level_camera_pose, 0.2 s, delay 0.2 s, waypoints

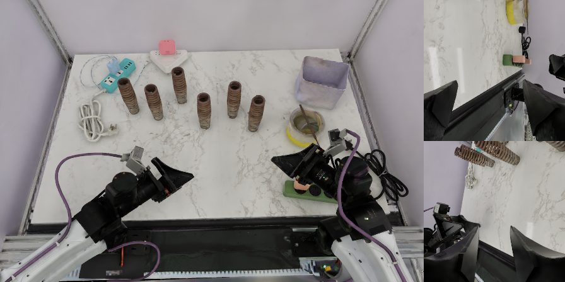R 178 735 359, -59 23 77, 56 81 18, 41. L -94 818 335, 66 34 67, 47 -88 -2, 85. Camera 936, -1 87 49, 100 1 0
R545684340441523577556581518041 L477704334566534567547412498085

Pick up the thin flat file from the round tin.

R562682359464545581591537520040 L479684344561509579515401500085
